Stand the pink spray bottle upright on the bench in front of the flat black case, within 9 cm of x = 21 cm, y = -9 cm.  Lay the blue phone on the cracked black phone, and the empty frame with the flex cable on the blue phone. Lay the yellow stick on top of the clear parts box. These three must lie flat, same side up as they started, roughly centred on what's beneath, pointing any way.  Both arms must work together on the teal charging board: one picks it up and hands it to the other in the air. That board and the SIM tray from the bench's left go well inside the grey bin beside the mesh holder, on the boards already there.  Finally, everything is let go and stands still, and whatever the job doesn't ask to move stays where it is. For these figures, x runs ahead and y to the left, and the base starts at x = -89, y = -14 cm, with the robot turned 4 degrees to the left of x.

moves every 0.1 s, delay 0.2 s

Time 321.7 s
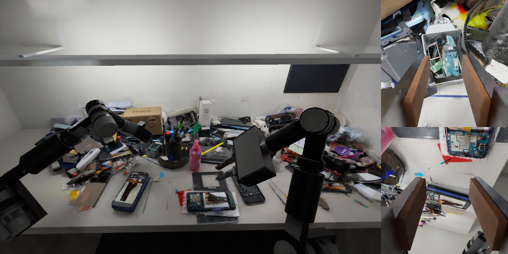C530 R525604351440576525493526404031e567625303 L456616415534577554585500448024e375600326 E500530

hold
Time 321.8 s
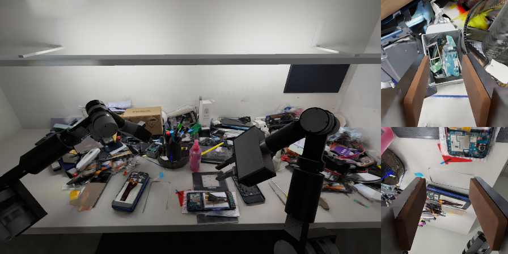C530 R525604351440576525493526404031e567625303 L456616415534577554585500448024e375600326 E500530

done
